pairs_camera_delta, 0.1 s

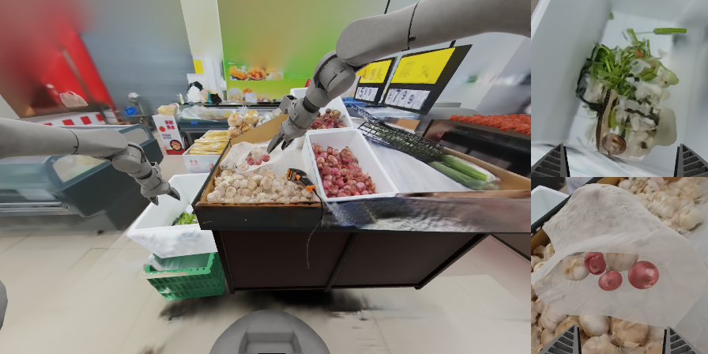R 48 -125 654, -36 39 85, 83 -28 48, 69. L -499 121 762, -15 56 81, 94 -18 30, 90. Base. Camera 474, 0 -84 -54

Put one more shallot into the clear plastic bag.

R: position x=+17 y=-5 z=-28 rotation rx=-0.5 ry=+2.4 rz=-0.2 grip=+2 | L: position x=+0 y=+0 z=+0 grip=+2 | base forward=+0 left=+0 turn_left=+0.0
